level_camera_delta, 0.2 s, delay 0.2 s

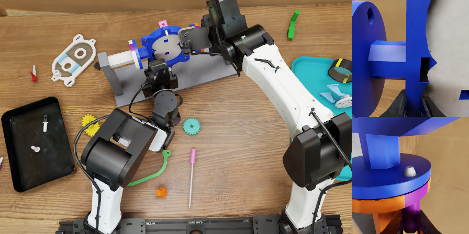R 76 680 490, -18 71 68, -20 -71 68, 14. L -87 751 431, -30 -2 95, 95 -3 30, 13. Camera 908, -2 94 33, 100 2 0

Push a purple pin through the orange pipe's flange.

R490500496499496502486 L504499499500501500510
